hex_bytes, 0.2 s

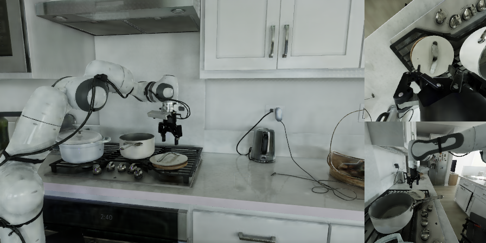R -65 318 1190, -1 100 0, -74 -1 68, 87. Camera 470, 0 17 99, 100 0 0

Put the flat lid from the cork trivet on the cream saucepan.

8008249078047FD847000
